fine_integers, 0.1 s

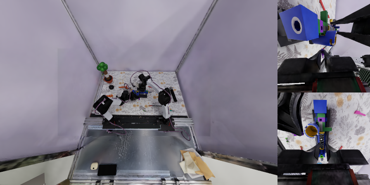R 347 -39 109, 2 37 -93, 100 -2 2, 25. L 269 5 83, 48 -79 -39, 2 -44 90, 9. Camera -175 -4 972, 50 0 -87, 1 -100 0
34732,-3931,10919,-20393,-20041,-4071,2527,26948,485,8276,19784,3310,4890,883

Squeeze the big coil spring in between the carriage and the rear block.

33978,-4917,12030,-20511,-20021,-3542,3047,26952,489,8279,19778,3306,4900,0
